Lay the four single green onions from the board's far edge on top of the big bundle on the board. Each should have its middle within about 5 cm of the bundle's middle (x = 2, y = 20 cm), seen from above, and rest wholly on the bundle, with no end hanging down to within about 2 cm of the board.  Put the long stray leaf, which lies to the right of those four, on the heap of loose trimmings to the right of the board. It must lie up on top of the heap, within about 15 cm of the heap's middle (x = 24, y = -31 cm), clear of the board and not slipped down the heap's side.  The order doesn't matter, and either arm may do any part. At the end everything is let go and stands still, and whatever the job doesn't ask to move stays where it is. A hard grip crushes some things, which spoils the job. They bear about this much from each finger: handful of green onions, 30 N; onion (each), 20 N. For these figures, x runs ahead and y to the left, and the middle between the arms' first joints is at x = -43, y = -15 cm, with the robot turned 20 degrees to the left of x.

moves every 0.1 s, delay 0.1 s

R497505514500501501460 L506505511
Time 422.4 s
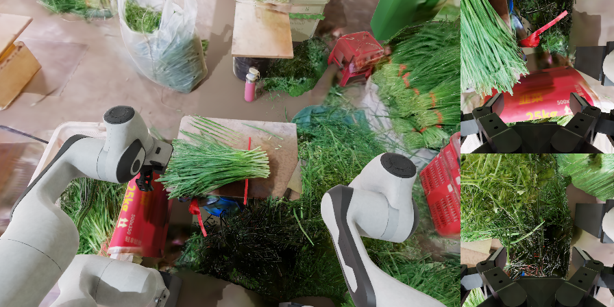C559 R586702313501600498482498402085e561617198 L436701346500600498480498402085e413616231

R494510528501502501460 L512511522500502500500
R491514541501503502460 L518516532
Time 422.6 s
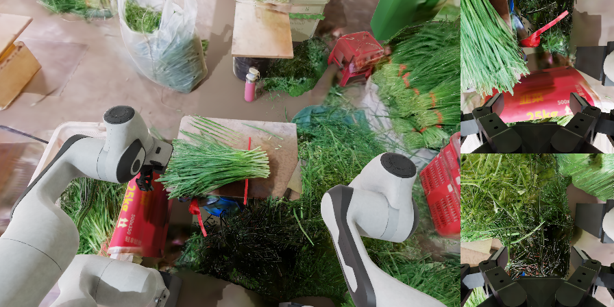C559 R586702315501600499482500402073e562616200 L437701348500600500480500402085e413615232

R490514537499503502460 L517516528
R489517540498504502469 L520518531498502500500
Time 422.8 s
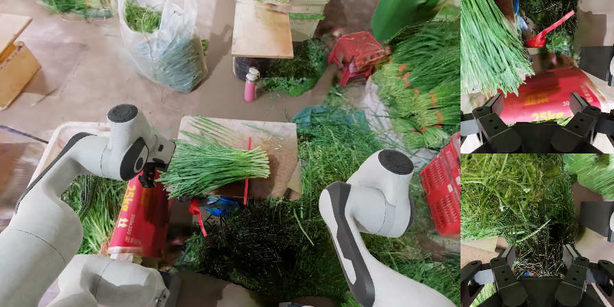C559 R585703319500600500481501402059e562615203 L438702351500600500479500402085e414614235

R489517544499504503478 L521518534498502500500
R488518550500505503487 L524519537498502500500
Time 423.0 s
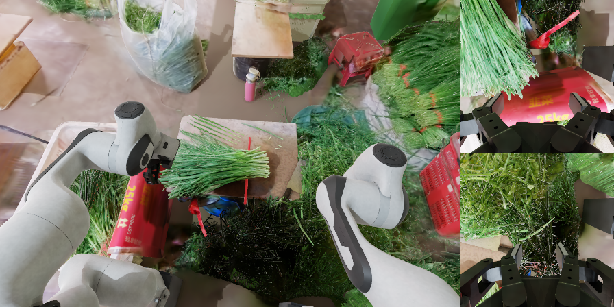C559 R584705323500600500480500402041e563612208 L440705355500600500478500403085e415612241

R490515540499504502500 L520515530
R489516542499505502500 L521516531498502500500
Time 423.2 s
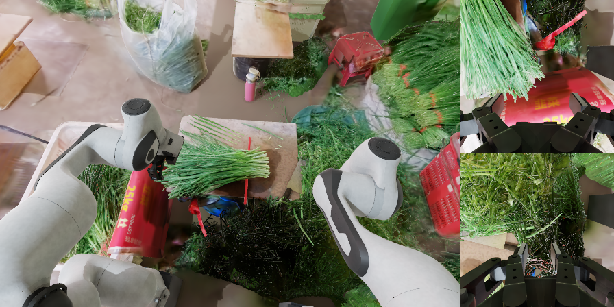C559 R583707329499600501479500402032e565610215 L443707359499600500476500403085e416610247

R488517544499505503500 L522517533
R487518549500505503500 L524519537499502499500
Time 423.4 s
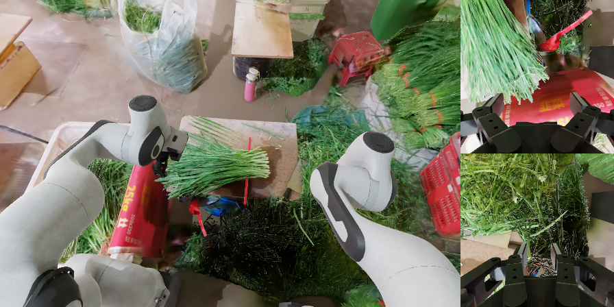C559 R582709334498600500478500403032e566609221 L445709363499600500475500403085e417609253

R489515540500504503500 L520516530
R489517542500504502500 L520517531
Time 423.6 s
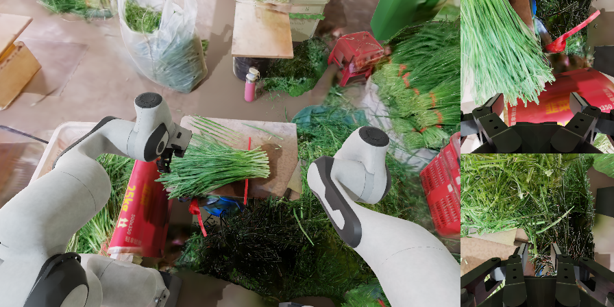C559 R580710340497600501476500403032e566608227 L447711368499600500474500404085e419608258

R489517544500505503500 L521518533499501499500
R487518549500505503500 L524519537499502499500
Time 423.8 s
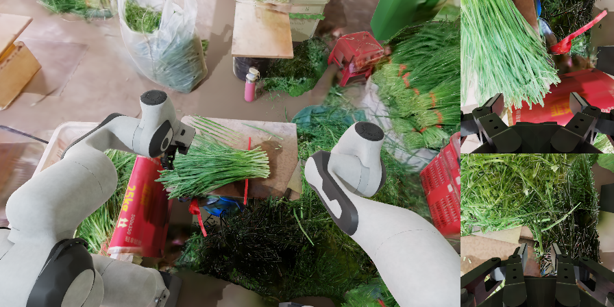C559 R579713347496600501475500403032e568608234 L450713373499600500473500404085e420608265

R489516540500504503500 L520516530
R489517542500505502500 L521518532
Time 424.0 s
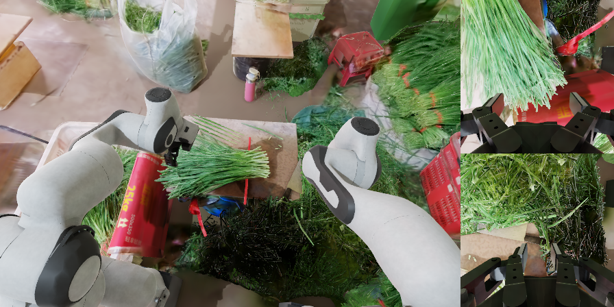C559 R578715352495600502473500404032e568608240 L453715377500600500471500404085e422608270

R488518545500505503500 L522519534499501500500
R487519549500505503500 L523520538499502500500
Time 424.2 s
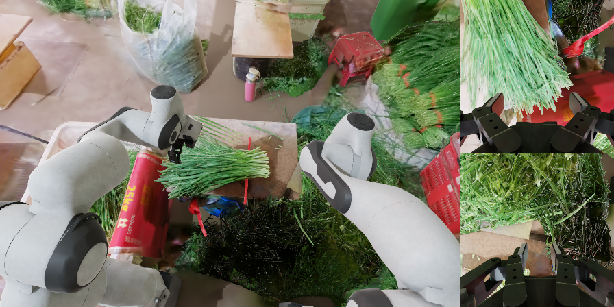C559 R577716357495600502472501404032e569609245 L455717381500600500471500404085e423609276

R489516541500504503500 L519517531
R489518543500505503500 L520519533
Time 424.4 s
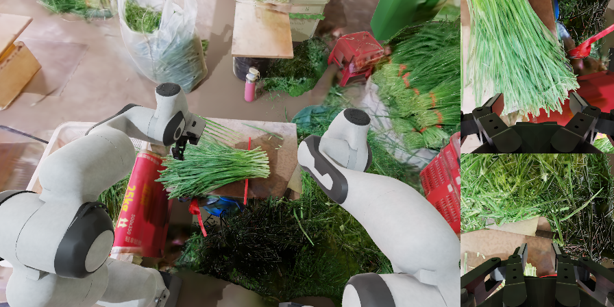C559 R575718362494600502471501404032e569609250 L457719385500600500470500405085e424609280

R489519545500505503500 L520519535499502500500
R487519550501505503500 L522520539
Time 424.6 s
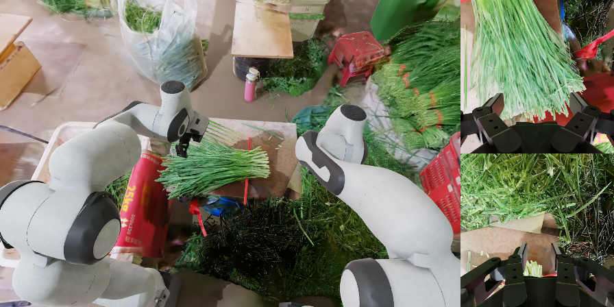C559 R574720367493600503470500405032e570611255 L460721389501600499469499405085e426610285

R489517541500504502500 L518517532
R488518543500505503500 L518519533500502501500
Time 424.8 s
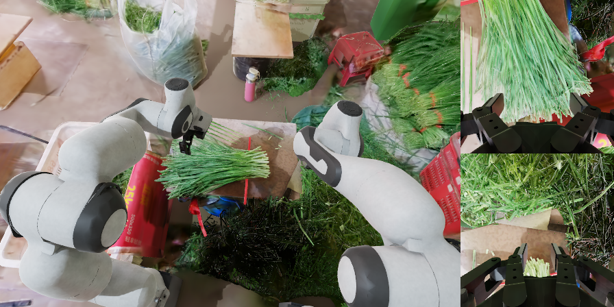C559 R573722374492600503468501405032e571613262 L463723394501600499468499405085e427612291

R488519545500505503500 L519520535500503501500
R487519551501505503500 L521521539500503501500
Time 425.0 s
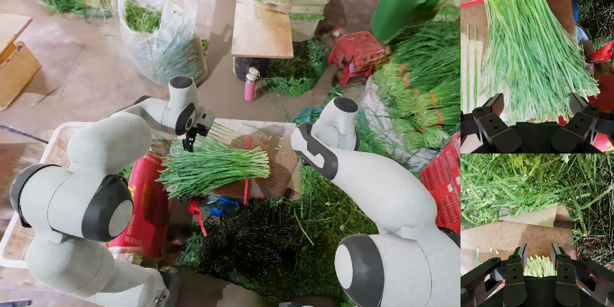C559 R572724379491600503467500406032e571615267 L465725398501600499467500406085e429614295

R489517542501505503500 L518518532
R488518544501505503500 L519519534
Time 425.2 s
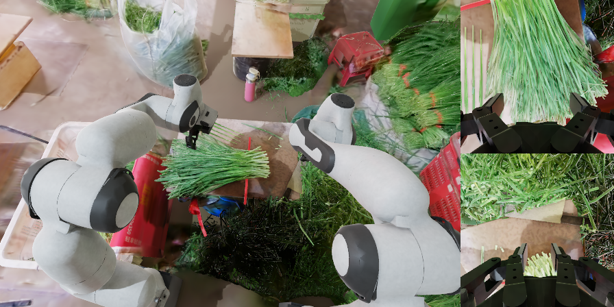C559 R571725383491599504466500406032e571616270 L467727402501600499466500406085e430616299

R488519546501505503500 L519521535500502501500
R487520550501505503500 L521522539500503501500
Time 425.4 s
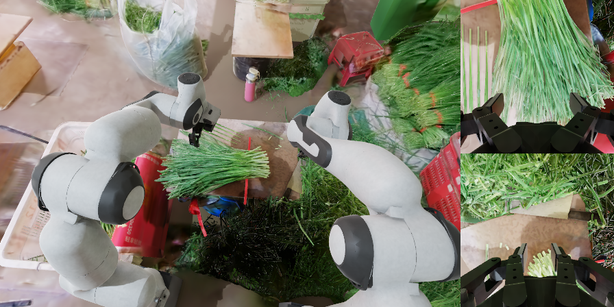C559 R569728390490599505464501407032e572620276 L470730407501600500465500406085e432619304

R489517542501504503500 L517518532
R489520543500505503500 L518520533
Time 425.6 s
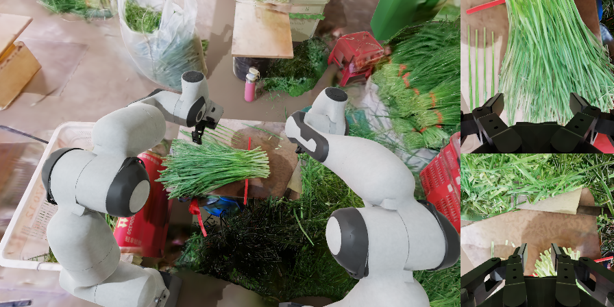C559 R568730396489599506463501407032e572623281 L472732412501600500464501407085e433622309

R488521545500505503500 L518521534499503501500
R487522549500505503500 L520523537499503501500
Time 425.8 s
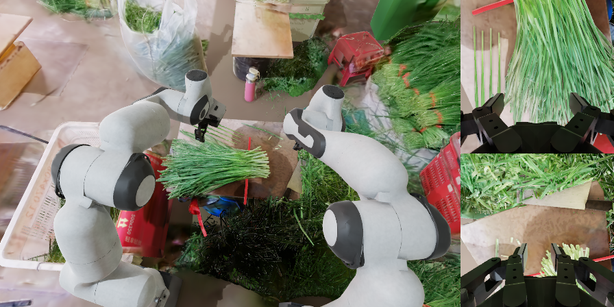C559 R567732401488599506461501408032e572626285 L475734416501600501464501407085e434625313

R489519540500504503500 L517519529498503501500
R489521541499504503500 L517522530498503501500
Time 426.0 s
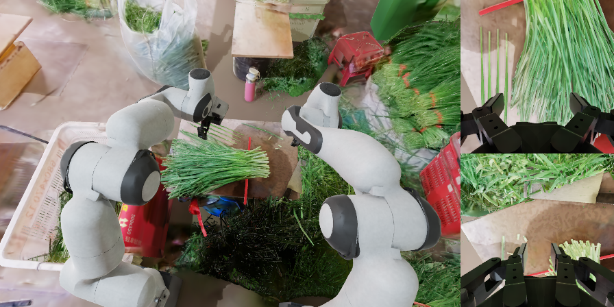C559 R566733406488599507461502408032e572629289 L476736419501600501463501407085e435627316

R489523542499505504500 L518523532498503502500
R488524546499505504500 L519525535498504502500
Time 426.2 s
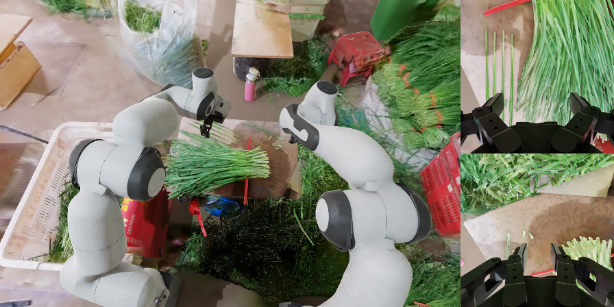C559 R565736411487599508459502409032e572633293 L479739423501600501462501407085e437631319

R489520537499504503500 L516521529498503501500
R489524537499504503500 L516525529499504501500
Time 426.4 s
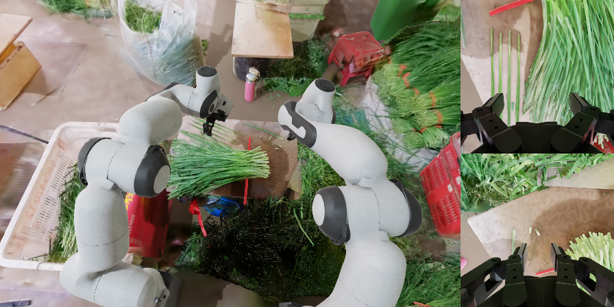C559 R564738416486599509458502409032e572637297 L481741427501600501461501408085e439635323

R488527538498505503500 L515527530499504501500
R488529540499505504500 L516529531499504501500
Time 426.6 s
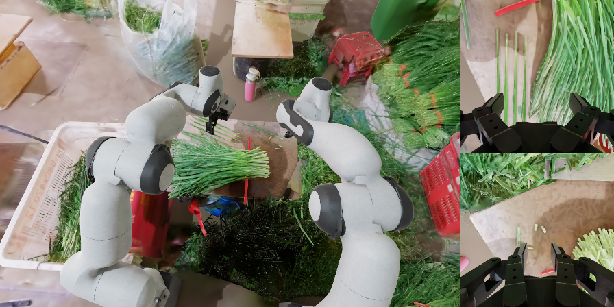C559 R562742422486599509457502410032e572644302 L484745432501600501460501408085e440641327

R490526535499504503500 L514525527498504501500
R492526532499504503500 L513524525498503501500
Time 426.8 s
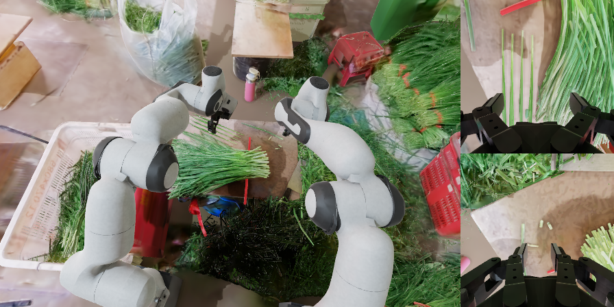C559 R561744426485598510455502410032e571648304 L485748435501600501460501409085e441644330

R493524527499504503500 L511522522499503501500
R493521524499504503500 L510520520499503501500
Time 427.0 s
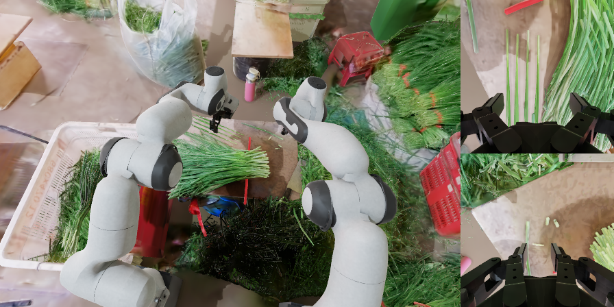C559 R560748429484598510455502411032e571653307 L487751438501600500459501409085e443649332

R493518521499503503500 L508517517499503501500
R493516518499503502500 L507515514499503502500
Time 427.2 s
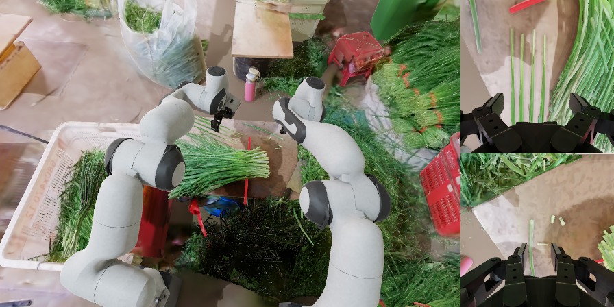C559 R560751433484598510453502412032e571659310 L488754441501600500458501409085e444654335

R494513515499503502500 L506513512499503502500
R494512513499503502500 L505511510499503501500
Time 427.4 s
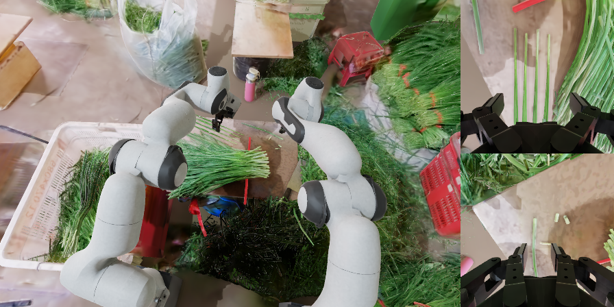C559 R559753435483598511453502412032e571662311 L489755442501600500458501409085e444657336

R495511511499503502500 L505511509
R495511511499502502500 L504511509
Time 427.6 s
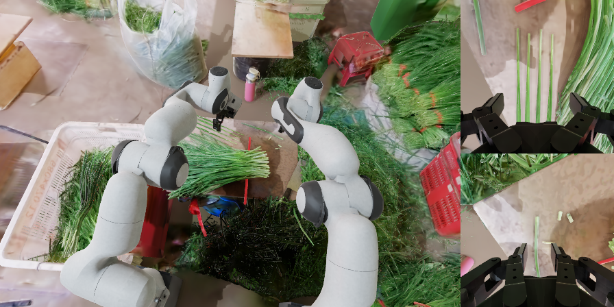C559 R559754436483598511452502412032e571665312 L490756443501600501457501410085e445659337

R495511510498502502500 L504511508
R495510508498502502500 L503509506
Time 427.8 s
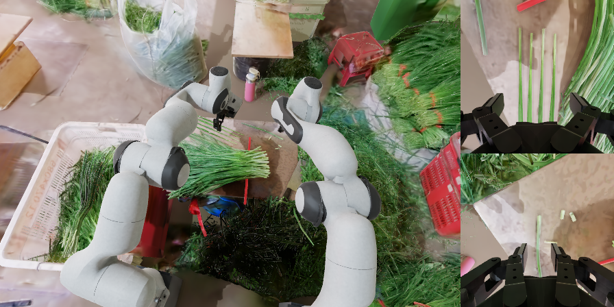C559 R559754437483598511452502412032e570667313 L490757444501600500457501410085e445660337

R496508506 L502507504
R496506504 L501506502
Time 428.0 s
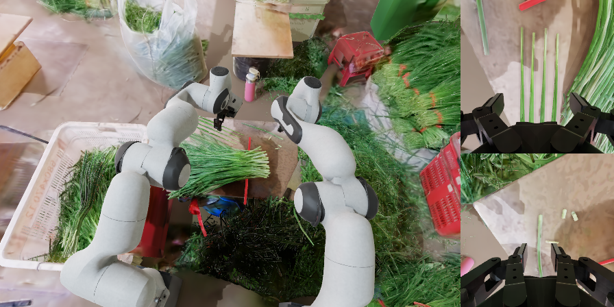C559 R559755438483598511452501412032e570669313 L491757445501600501457501410085e445662338

R496505502 L501504501
R496504501 L501504501
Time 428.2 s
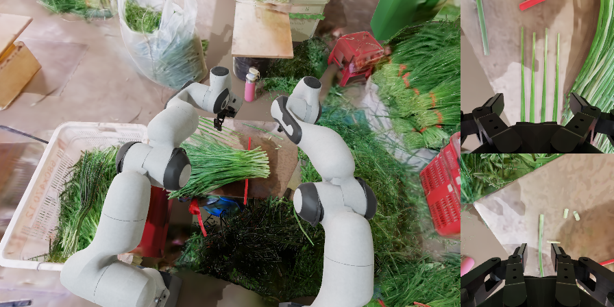C559 R559756439482598511452501412032e570671314 L491758445501600500456500410085e446663338

R496504500 L501503501
R497504500
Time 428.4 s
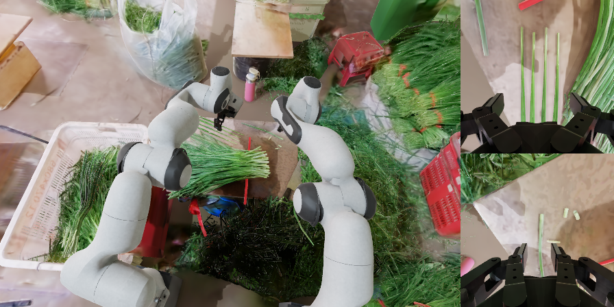C559 R558756439482598510452500412032e570671314 L491758445501600500456500410085e446664338

R498503501
hold
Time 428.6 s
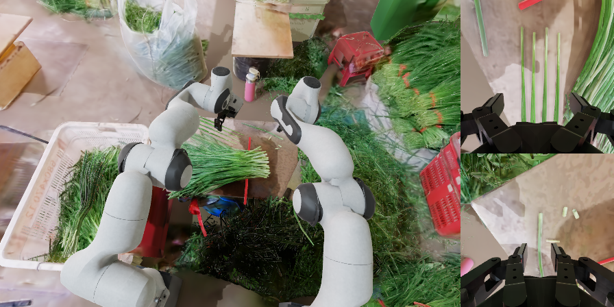C559 R558757439482598510451499413032e570673314 L491759446500600500456500410085e446665338

hold
hold
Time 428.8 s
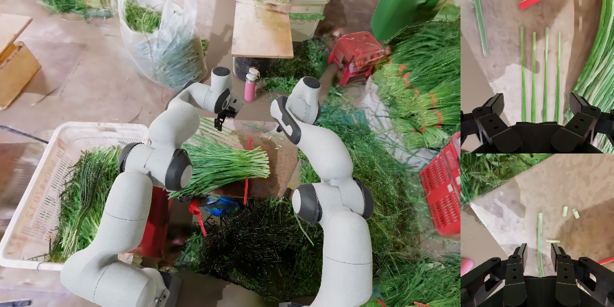C559 R558757439481598510451499413032e570673314 L491759446500600500455500410085e446665338

hold
hold
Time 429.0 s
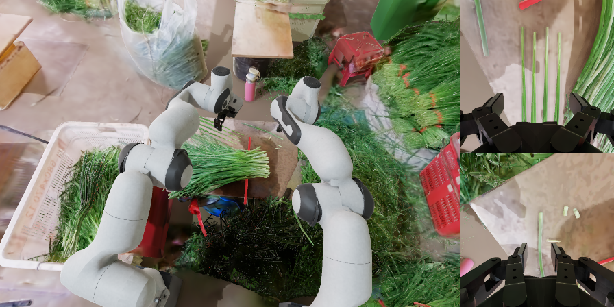C559 R558757439481598510451499413032e570674314 L491759446500600500455500410085e446665338

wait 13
R489508504503499504500 L503507496
R477516510506499509500 L506515493
